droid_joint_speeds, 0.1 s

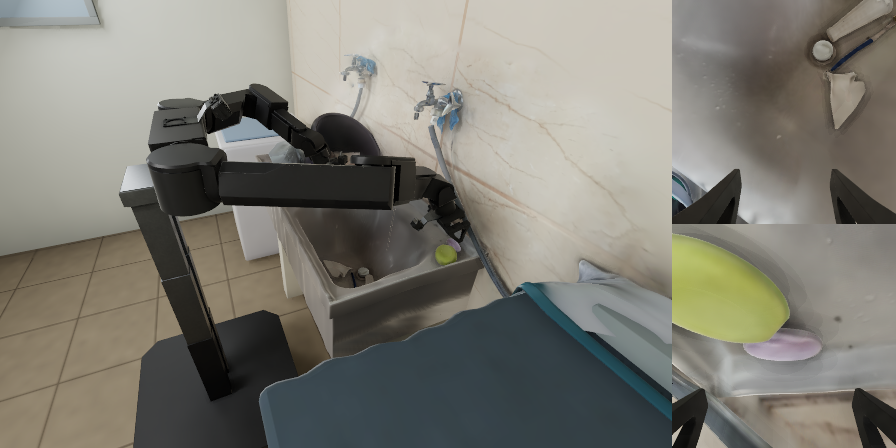R joints -88 22 112 -50 64 34 -42, 679 -242 282, 42 -7 -90, 15 99 0, 86. L joints 84 -44 -103 111 80 16 -52, 437 123 299, 30 -30 -90, -80 -60 -7, 53. Camera 56 -855 855, 31 77 -56, 93 -37 0

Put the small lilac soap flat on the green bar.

[0.11, -0.12, -0.02, 0.27, 0.03, -0.17, -0.01, 0.12, 0.00, 0.00, 0.00, 0.00, 0.00, 0.00, 0.00, 0.45]
